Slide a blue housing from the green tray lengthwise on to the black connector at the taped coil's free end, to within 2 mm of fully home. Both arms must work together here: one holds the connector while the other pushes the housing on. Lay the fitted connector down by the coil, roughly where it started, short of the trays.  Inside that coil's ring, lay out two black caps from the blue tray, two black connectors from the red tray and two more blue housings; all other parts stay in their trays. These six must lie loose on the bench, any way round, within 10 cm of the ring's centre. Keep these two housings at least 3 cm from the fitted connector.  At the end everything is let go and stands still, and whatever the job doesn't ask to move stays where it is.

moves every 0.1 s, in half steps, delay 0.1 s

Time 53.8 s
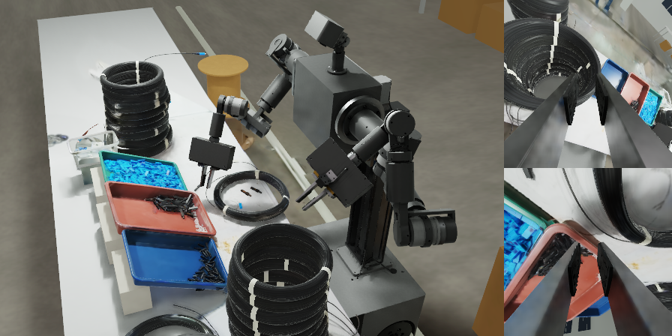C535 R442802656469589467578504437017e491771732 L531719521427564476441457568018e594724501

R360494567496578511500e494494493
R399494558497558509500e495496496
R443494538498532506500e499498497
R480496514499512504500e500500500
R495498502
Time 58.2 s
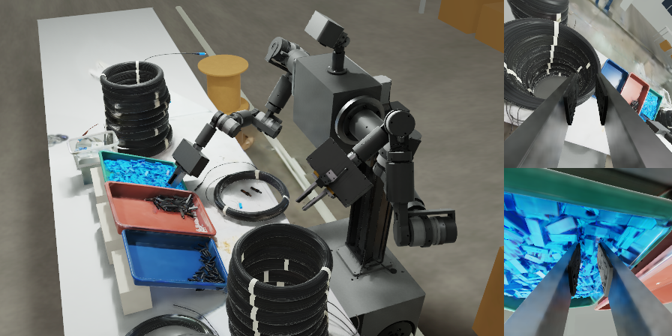C535 R422812668443573462553498415017e503783747 L531719521427564476441457568018e594724501

R502500501
R504498501
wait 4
R500500500500500500488
R500500500500500500488
hold
hold
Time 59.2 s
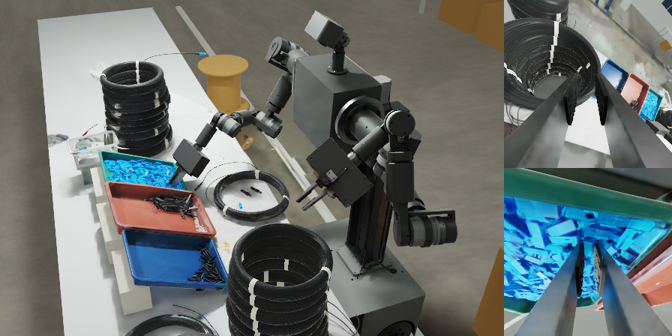C535 R423813668443573462553497415010e502783747 L531719521427564476441457568018e594724501

hold
R500482500500500500504
R500464500
R498474499
R501494498
hold
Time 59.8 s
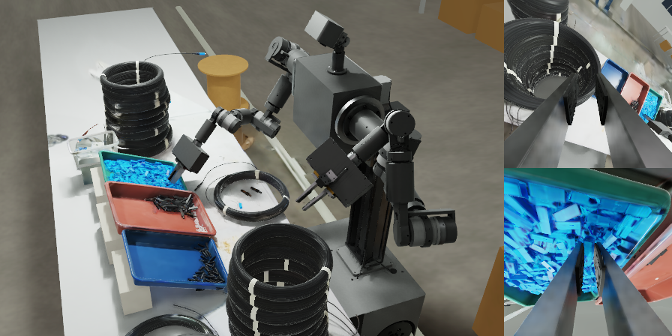C535 R422808669443573463553498415010e501781746 L531719521427564476441457568018e594724501

hold
R506466502
R511430504
R511420504
R511420504
R507454503
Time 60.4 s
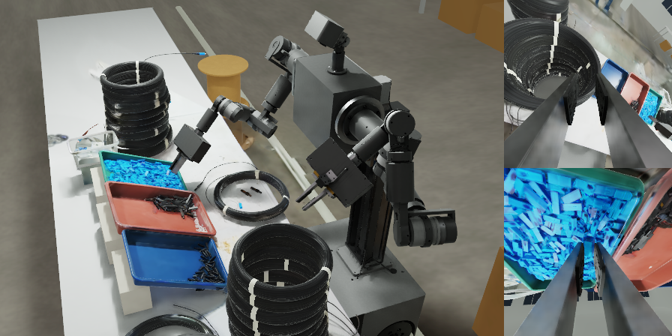C535 R425793670443574463553498415010e498779743 L531719521427564476441457568018e594724501

R502486501
hold
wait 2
R537516482504492495500e507502492
R631554446517468483500e525508477
R741586421529440468500e547514460
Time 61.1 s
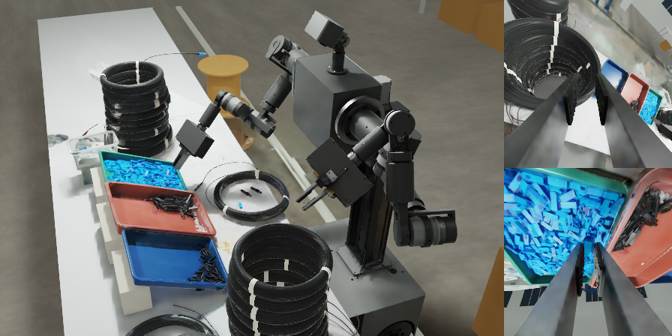C535 R437796665451579462561500421010e499779739 L531719521427564476441457568018e594724501

R807586433537424465500e563516451
R821564468538416467500e568514449
R763536504532426476500e560508458
R662514511518452485500e540504474
R562502506506482496500e516502491
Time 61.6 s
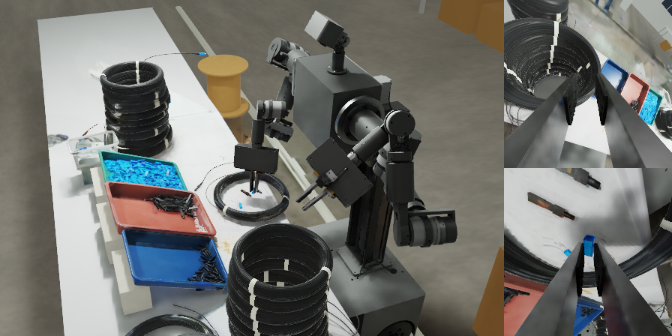C535 R508811657498596472596494474009e512782730 L531719521427564476441457568018e594724501

R510500502
hold
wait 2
R500512500
R500524500
R500528500
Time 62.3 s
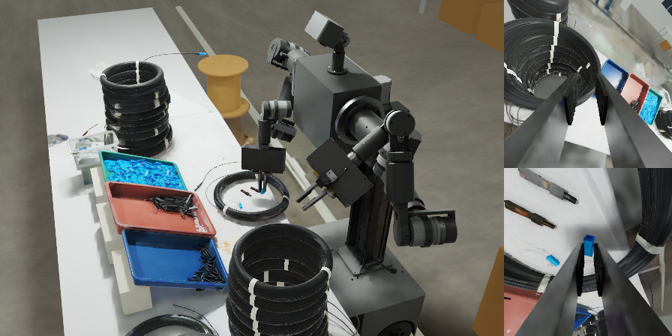C535 R509813657498596472597495475009e513782730 L531719521427564476441457568018e594724501

R500516500e477498517
R500516500e471496519
R497524501
R500528500
R500518500
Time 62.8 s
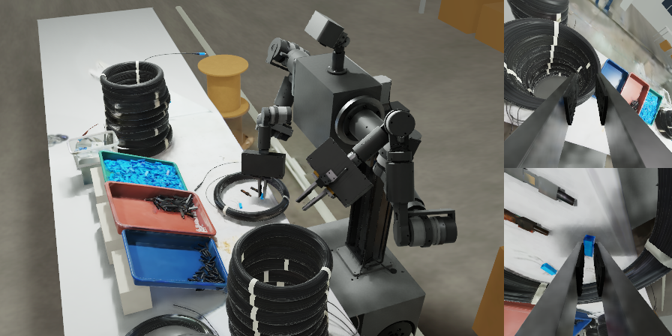C535 R509818657498596472597495475009e510782734 L531719521427564476441457568018e594724501

R500510500
R500510500e483496511
R500506500500498500514e481496510
R499502502500498500509
hold
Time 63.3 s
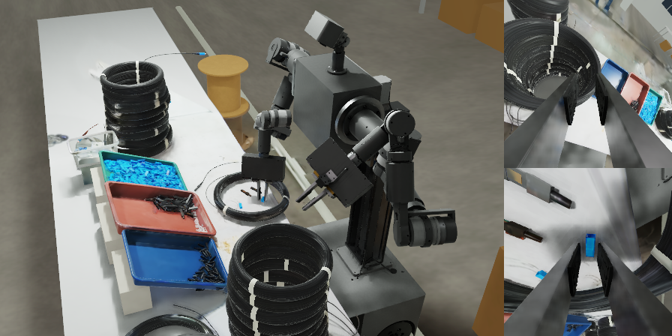C535 R509820658498596472597495475019e509782736 L531719521427564476441457568018e594724501

hold
hold
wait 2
R500460500
R500420500
R498408499
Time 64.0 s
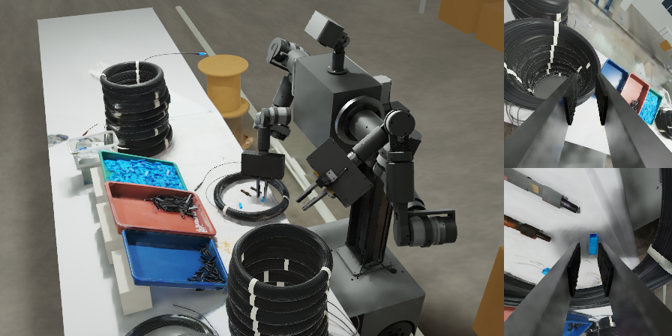C535 R508813658498596473597495475018e507781733 L531719521427564476441457568018e594724501

R499406497
R500450500e474474473
R500488500e479488499
hold
hold
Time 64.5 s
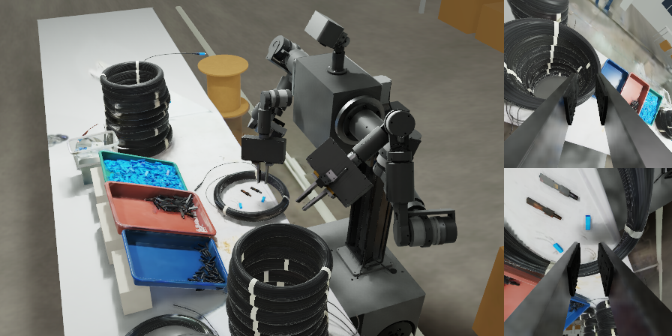C535 R509801657498596471597495475018e503775725 L531719521427564476441457568018e594724501

hold
R492504499e494500504
R466512494499494504500e477496515
R430522487497488507500e455488528
R393528484497486509500e438478541
R359524484495486513500e427468552
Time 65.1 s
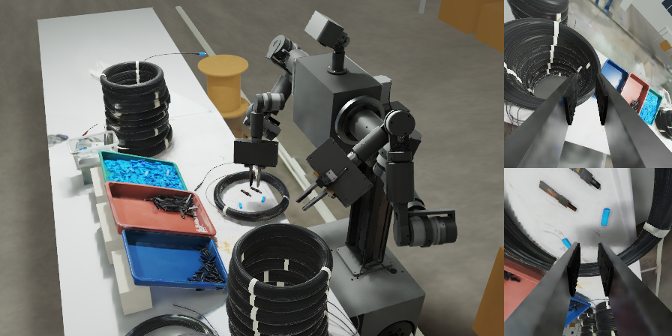C535 R495805655496595470599499484018e495772731 L531719521427564476441457568018e594724501

R326512491491488518500e422458561
R304492499485490522500e425452568
R280470512482494525500e428444573
R281450525481498527500e440442569
R290432537481502529500e451442567
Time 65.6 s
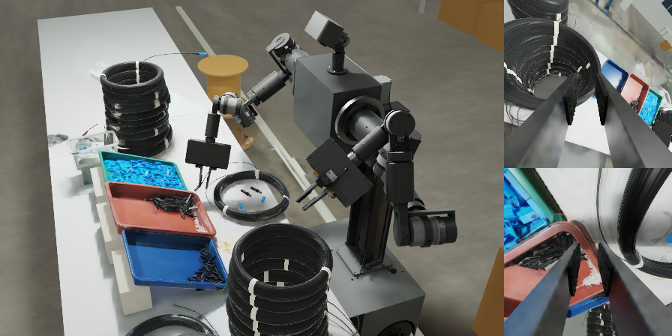C535 R437799657477586455597521492018e476760748 L531719521427564476441457568018e594724501

R317426545483502528500e463450559
R363434541487502523500e478462543
R416456526491504514500e488478527
R470482512496502505500e496492511
R495496502
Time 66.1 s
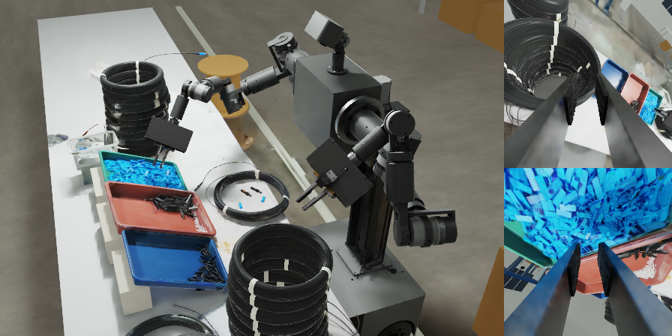C535 R411788664465578449593534488018e471752758 L531719521427564476441457568018e594724501

hold
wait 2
R502536501e511518506
R509602505e529548515
R515616510e534552517
R512562507e520526510
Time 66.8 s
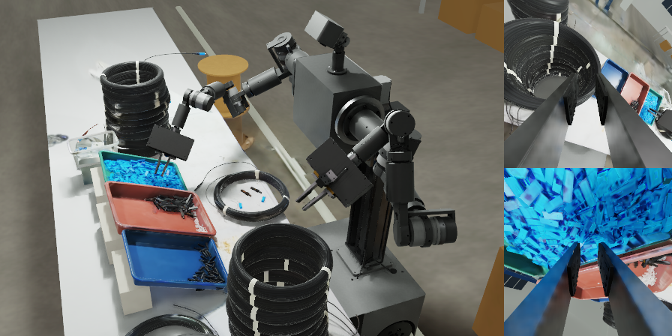C535 R414804664466578448594533488018e473757759 L531719521427564476441457568018e594724501

R504514501
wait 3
R497500501
R497502503
R497502503
R497502503
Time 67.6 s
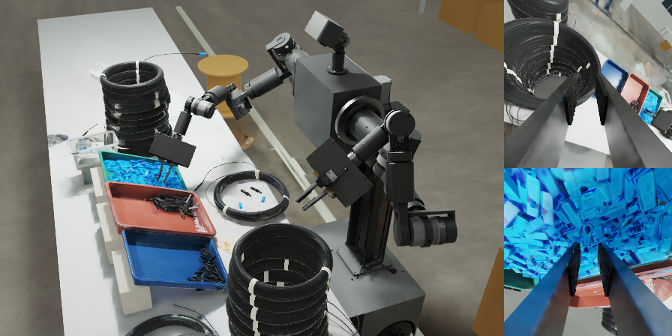C535 R413806665465578448593534488018e475759761 L531719521427564476441457568018e594724501

R497502503502498501500
R497502503
hold
R499504502e507510494
R497506501e508512495
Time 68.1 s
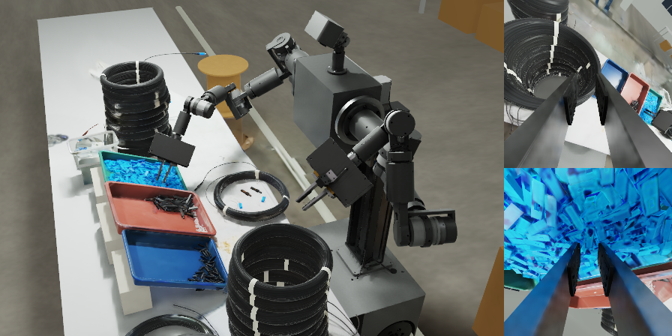C535 R412806666465578448593534489018e476760760 L531719521427564476441457568018e594724501

R497506501
R500504500
R500504500
R497506501
R497506501
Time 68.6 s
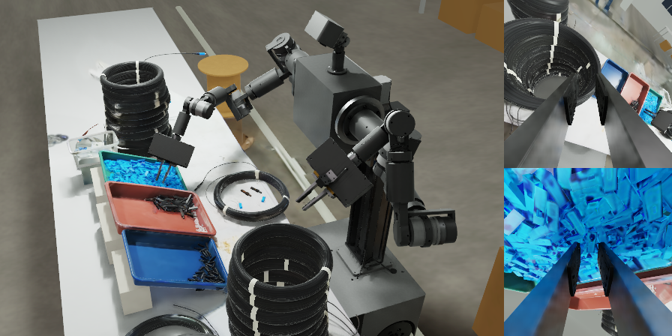C535 R412807666465578449593534489018e476761760 L531719521427564476441457568018e594724501

R498504499
R498504499
R497504501
R497504501
R497506501
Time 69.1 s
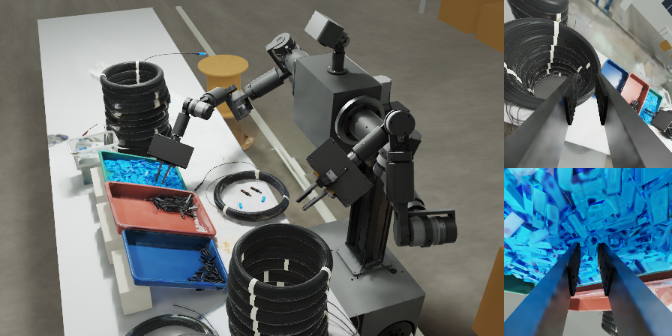C535 R411808666465578449593534489018e476761760 L531719521427564476441457568018e594724501

R499506502e506510496
R500500500
hold
R499500502
R501498503
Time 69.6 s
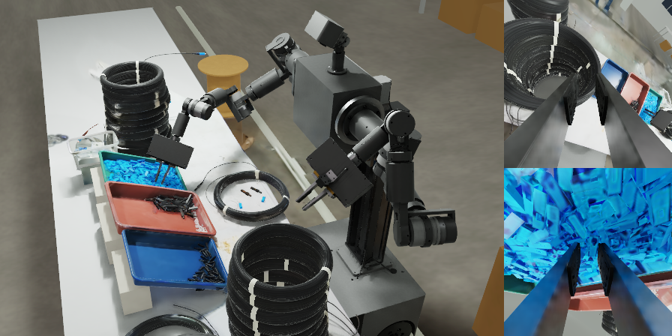C535 R411808666465578448593534489018e477762759 L531719521427564476441457568018e594724501

R503498503
hold
R500500500500500500489
R500500500500500500489
hold
hold
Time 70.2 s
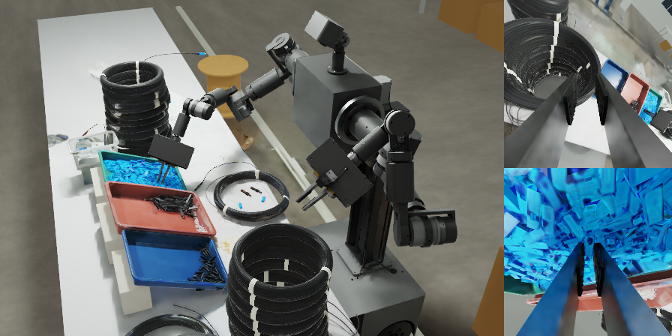C535 R412808666465578449593534489009e477762759 L531719521427564476441457568018e594724501

hold
hold
R500482500
R500464500
R500476500
R498494499
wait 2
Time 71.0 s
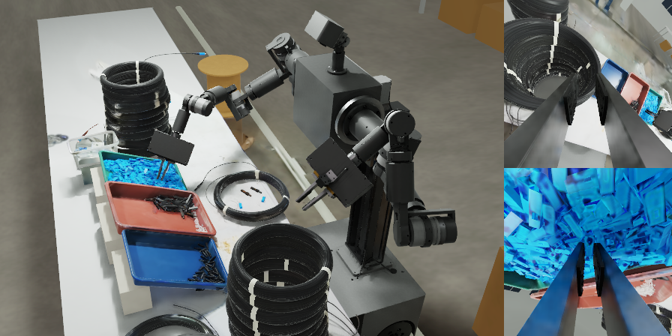C535 R412805666466579449594534489008e476760759 L531719521427564476441457568018e594724501

hold
R500502500
R500506500
R500508500
R500506500
R500506500
R500506500
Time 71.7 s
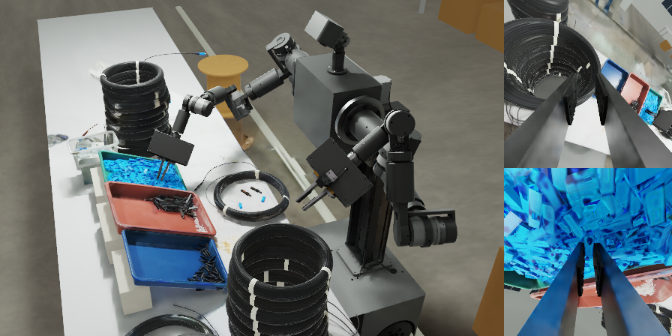C535 R412805666465578448593534489008e476761759 L531719521427564476441457568018e594724501

R500506500
R500506500
R500506500
R500506500
R499506502
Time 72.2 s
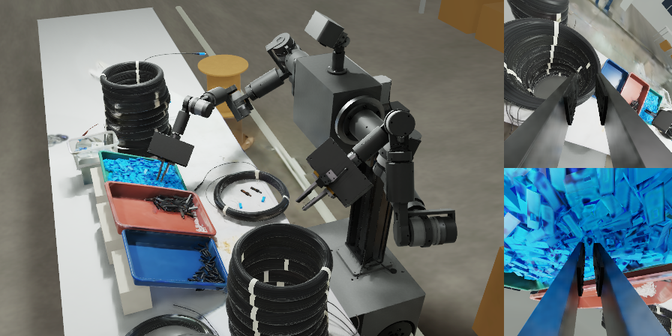C535 R412806666465578448593534489008e477761759 L531719521427564476441457568018e594724501

R499506502e508510496
R500504500e508510495
R502504501
R502506501
R499508502
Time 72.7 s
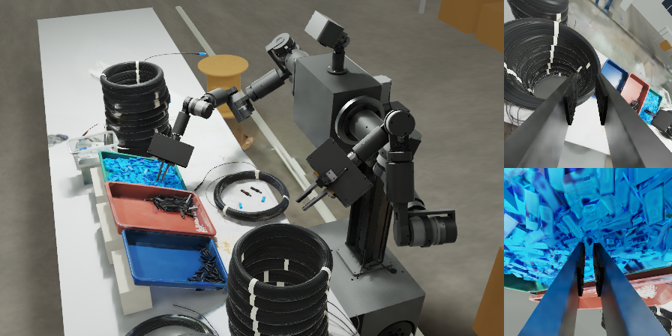C535 R411807666465578448593534489008e477762759 L531719521427564476441457568018e594724501

R500506500
R500504500500500500510
R499502502500500500510
hold
hold
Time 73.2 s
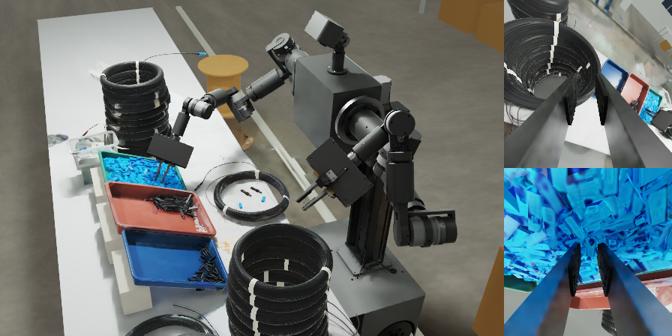C535 R411807666464578448593535489017e478763758 L531719521427564476441457568018e594724501

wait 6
R501498496
R503496493
R503496493
R500496494
R501496496
R501498496500500500489
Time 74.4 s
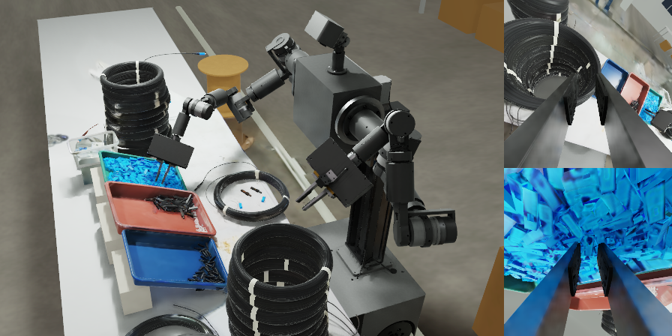C535 R411807665465578449593535489013e477763758 L531719521427564476441457568018e594724501

R499500497500500500489
hold
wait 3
R501494498
R502490494
R506488496
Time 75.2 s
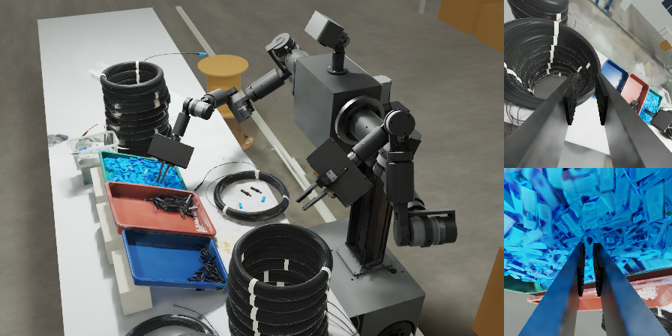C535 R412807665465579449593534488008e477762757 L531719521427564476441457568018e594724501

R504482500
R502488501
hold
hold
hold
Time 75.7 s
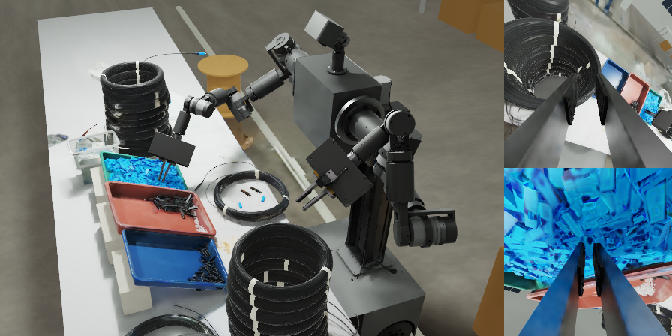C535 R413805664466579449594533489008e477762757 L531719521427564476441457568018e594724501

hold
hold
hold
hold
hold
